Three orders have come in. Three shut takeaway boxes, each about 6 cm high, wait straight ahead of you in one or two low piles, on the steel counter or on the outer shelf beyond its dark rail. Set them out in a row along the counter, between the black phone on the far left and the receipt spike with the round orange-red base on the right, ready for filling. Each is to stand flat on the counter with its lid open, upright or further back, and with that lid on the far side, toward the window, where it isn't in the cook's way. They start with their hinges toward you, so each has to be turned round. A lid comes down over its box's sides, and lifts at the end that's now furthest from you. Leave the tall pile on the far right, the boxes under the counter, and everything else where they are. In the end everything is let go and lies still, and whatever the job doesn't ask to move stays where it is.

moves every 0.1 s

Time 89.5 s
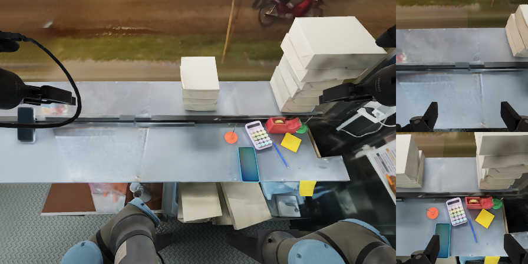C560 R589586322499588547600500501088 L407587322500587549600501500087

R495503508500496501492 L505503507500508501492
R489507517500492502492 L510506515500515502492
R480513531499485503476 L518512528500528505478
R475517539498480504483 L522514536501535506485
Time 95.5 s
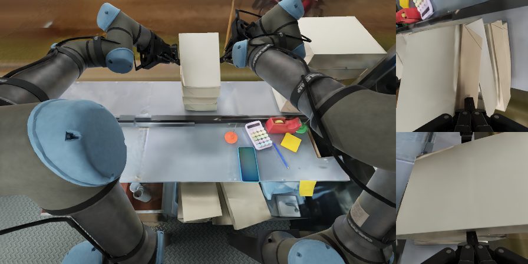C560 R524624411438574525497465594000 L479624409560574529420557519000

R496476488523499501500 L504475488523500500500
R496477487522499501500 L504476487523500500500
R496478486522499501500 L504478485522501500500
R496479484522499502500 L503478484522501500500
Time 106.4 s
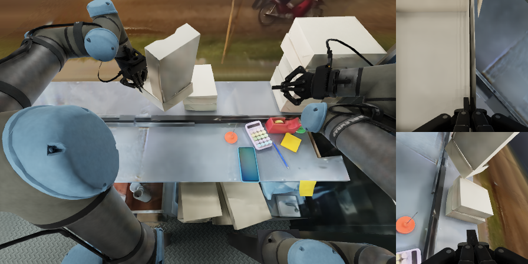C560 R567613359429554546500436577000 L434640380512599491436500423002

L453497454501470500498
L456498455500471500498
L458498456500471500498
L460500458500470500498
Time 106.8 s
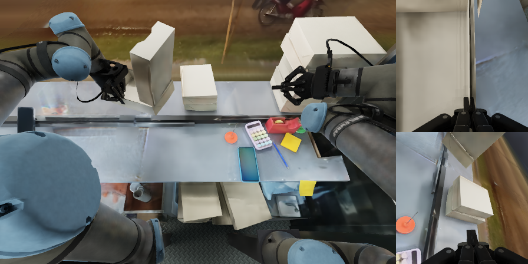C560 R567613359429554546500436577000 L418640363514599495470500405002

L462501459501470500498
L464504461501470500498
L465505463501471500498
L466507466500471500498
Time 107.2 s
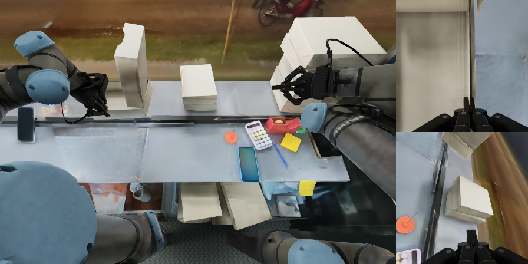C560 R567613359429554546500436577000 L404642349515599502507500400002

L466508467500471500498
L467511470500471500498
L468512471500472501498
L469514474500472501498
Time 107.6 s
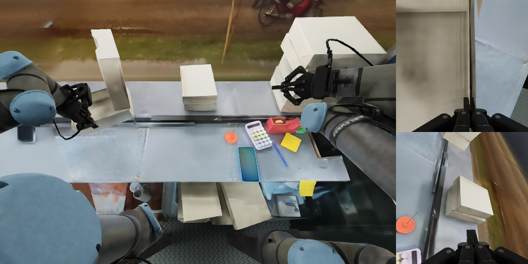C560 R567613359429554546500436577000 L393646338513599506543500410002

L469514475500472501498
L469515478501471500498
L469514480501472500498
L468514482500472500498
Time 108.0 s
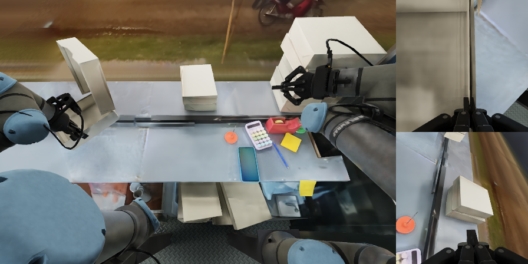C560 R567613359429554546500436577000 L381652330510599511572500431002

L468514484500472500498
L467515486500471500498
L466516487500471500498
L465515489500472500498
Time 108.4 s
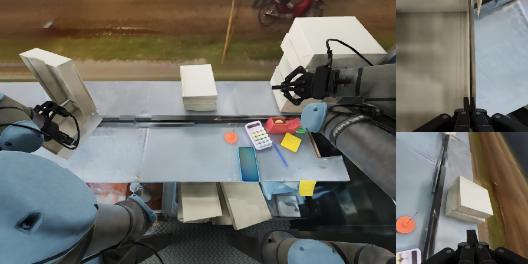C560 R567613359429554546500436577000 L369657325505599514592500461002

L464516490500472500498
L464521494500473500498
L464526496500473500498
L469536498500483500498
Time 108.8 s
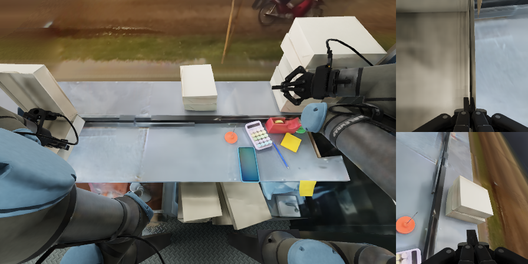C560 R567613359429554546500436577000 L356666323500599515600500494002

L473542497500491500498
L480546498
L483544499500498500498
L491533500
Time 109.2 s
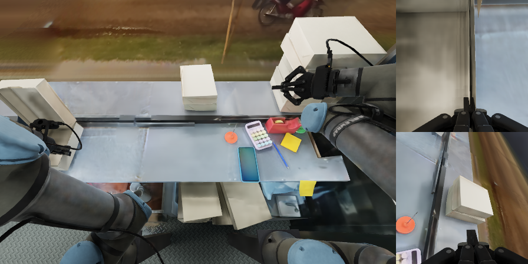C560 R567613359429554546500436577000 L349681323500599515600500499002

L495522499
L499512499
L499510499
L500505500500500500528
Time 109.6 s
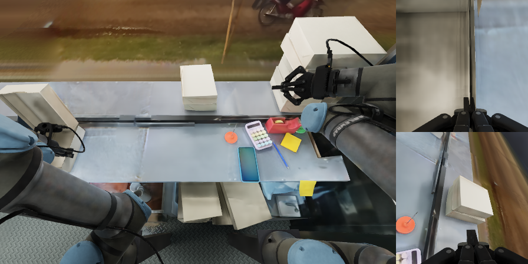C560 R567613359429554546500436577000 L348686323500599515600500500002

L500502500500500500528
L500500500500499500527
L500500500500499500514
hold
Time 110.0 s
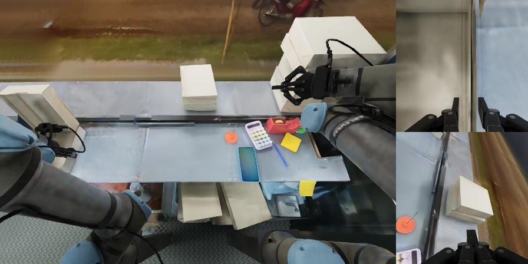C560 R567613359429554546500436577000 L348687323500599515600500500030

hold
hold
R496502503498499499500 L500490499
R493504507496499498500 L500479499
R485507513492499497500 L501460502
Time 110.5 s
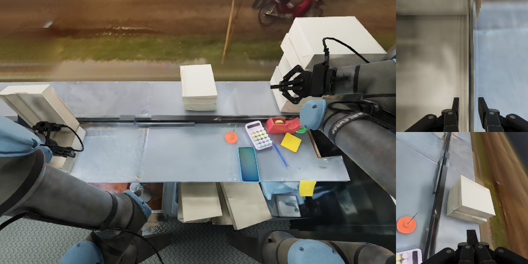C560 R565614361430557543499438579000 L348682323500599515600500500030

R481510517490500497500 L503449505
R478511519489500497500 L518454517501514499495
R478512519489500497500 L531467527503529498495
R478511519489499497500 L544480537504540496491
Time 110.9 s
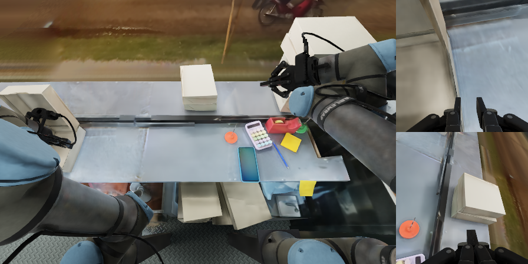C560 R558617368432565535496449586000 L356668329506599516597498478025

R478511519488499497500 L547483539505540496495
R479511519488499496500 L550486541504540496491
R479512519488500496500 L549487540504539496494
R479512520489500496500 L549487541504540495490
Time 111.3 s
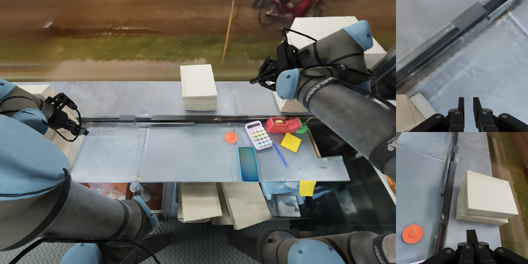C560 R550621375435572524494463593000 L374663344519597515573496432015

R480513520489500497500 L549487541504540495495
R481513521488499496500 L550487541504540495490
R483514521487499496500 L550487540504540496495
R484514522487499496500 L549488540504540496490
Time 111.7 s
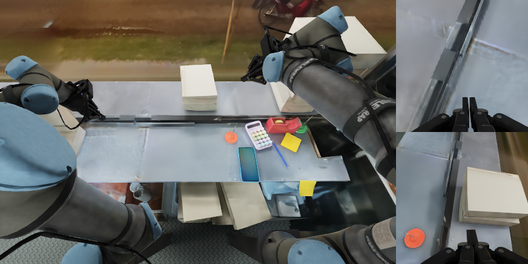C560 R544625383439578512492478597000 L392658359531595507530497405005

R486515522487499496500 L549489540504540496495
R488516523486499496500 L551489542508538493495
R490517523486499496500 L553489543512536491500
R492518524486500496500 L555489545515534489500
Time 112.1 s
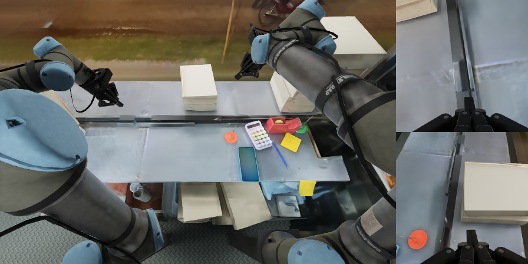C560 R540631391443582498490496599000 L412654375540591500482508402000

R493518524486500495500 L555489545516534489500
R496518524485500495500 L555489545516534488500
R498519524485499495500 L555489544516535488500
R500519524486499496500 L555490544515535488500
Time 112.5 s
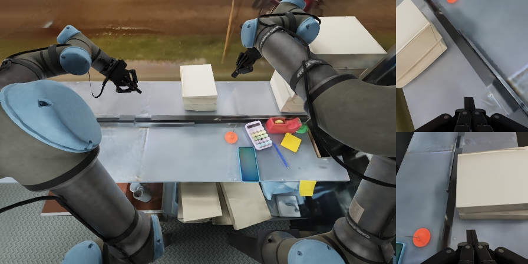C560 R539637400448583482490515598000 L432650391554584497445533423000

R501519524486499496500 L555491545516535488500
R501519523486499496500 L554491545516534488500
R501519524486499496500 L554491544516534489500
R501517519488500496500 L544492536512528491500
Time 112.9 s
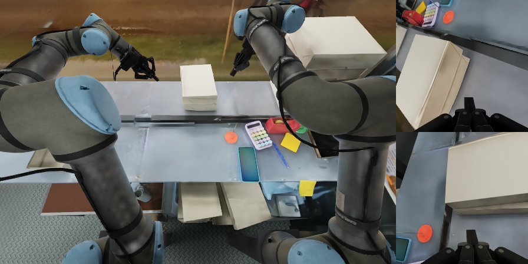C560 R539643409452582467490532594000 L452646408562577488425554461000

R501514515491500497500 L535495528509522493500
R501508507495500498500 L517498514505510496500
R500504503 L508499506502504498500
R500502500 L500500499
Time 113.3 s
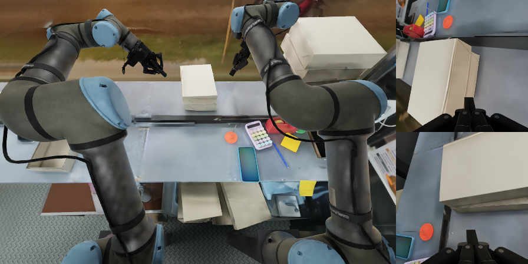C560 R539645412454580463491538592000 L459645413564575484424560475000

L499497500
hold
hold
hold
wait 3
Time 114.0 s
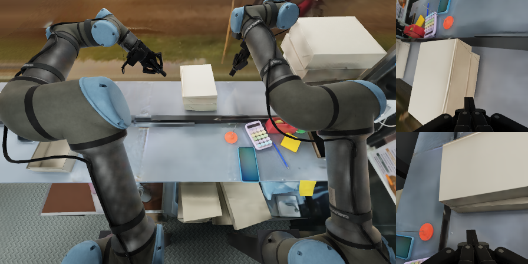C560 R539646412454580462491538592000 L458645413564575484424560475000

hold
R499509501 L501508500
R498518501 L502517501
R496534503 L504532501
R494542504 L506543501
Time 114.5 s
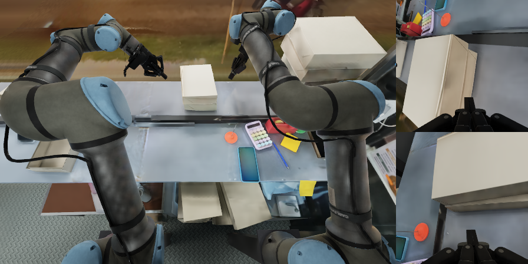C560 R539654413454580463491538592000 L459652413564575484424560476000

R484537508 L516541501
R474527510 L525532502
R465514512 L535518502
R463507512 L537511502
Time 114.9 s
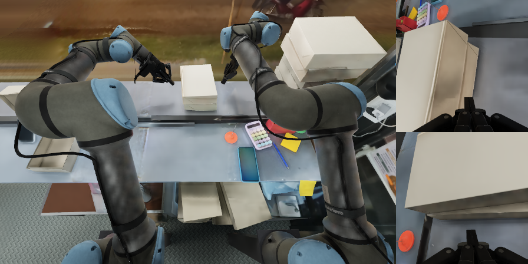C560 R529663416454581462491538592000 L468661414564575484424560475000

R469501510 L531505502
R476501507 L524505501
R487500503 L514503501
R491500501 L509503500
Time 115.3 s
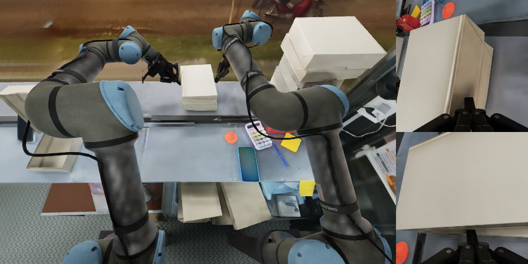C560 R522663419454581462491538592000 L475662415564575484424560475000

R496499500 L504503500
R497499500 L503503500
L502503500
L501503500
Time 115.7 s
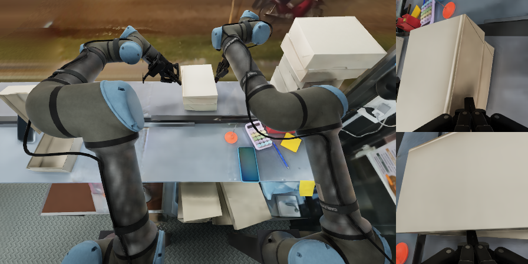C560 R521663419454581462491538592000 L476662415564575484424560475000

L501503500
L501502500
hold
R498500500 L502501500
R496500499 L504500500
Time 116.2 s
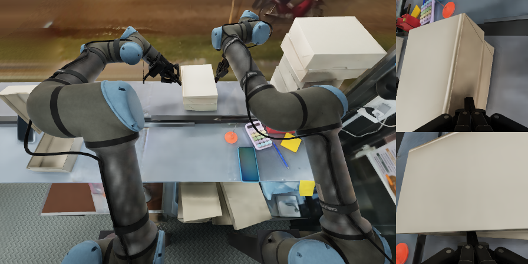C560 R521663419454580462491538592000 L476663415564575484424560475000

R496500499 L504500500
R496500499 L504500500
R496499500 L504500500
R496499500 L503500500
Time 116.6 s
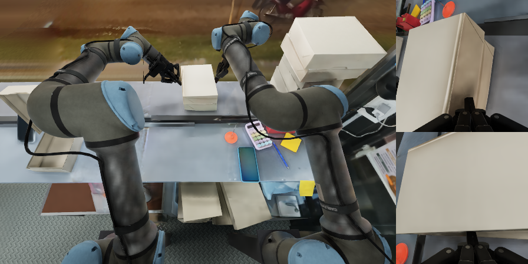C560 R521663419454581463491538592000 L476663415564575484424560475000

R496499500 L503500500
R496499499 L503500499
R496499499 L503500499
R496499499 L503500499
R496488501508500501500 L506489500509501501500
R496478503517500502500 L509479501517501501500
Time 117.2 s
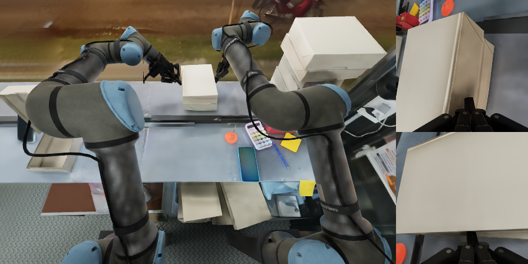C560 R521662419454582467492533594000 L477661415563577488423560479000

R496468502523499503500 L509469501523501502500
R494466502523499503500 L507468501522500501500
R494467499522499503500 L506468498522500502500
R494467498523500503500 L505468496522500501500
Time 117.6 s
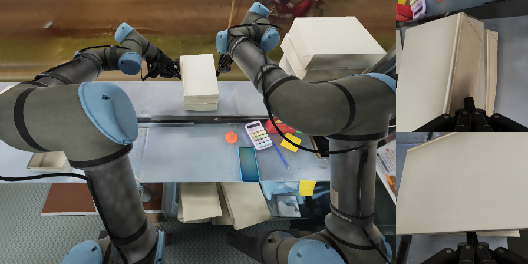C560 R522652420452587492491504599000 L477651416561579511421561496000

R494468495523499503500 L505468494523501501500
R494469494523499503500 L505469494523501501500
R494470492522499503500 L504471492523501502500
R495471491522499503500 L504472490522501502500
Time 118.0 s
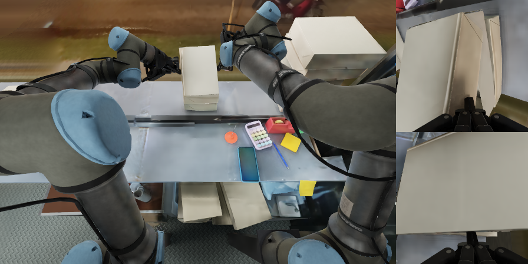C560 R522642418449585517491476597000 L477641414559574533419558514000

R495472489522499503500 L504473488522501502500
R496473488523499503500 L504474487522501501500
R496475486523499503500 L504476485522501501500
R496477484523499503500 L504478484522501501500
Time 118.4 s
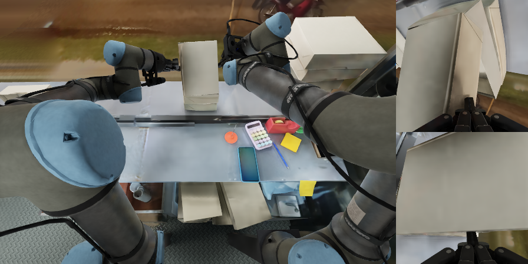C560 R522633414447575540492449586000 L478633409557563552418549530000

R496485489514499502500 L504486489514500501500
R496491494506499501500 L503493494506500500500
R496496499 L503498498
R496497499 L503498498
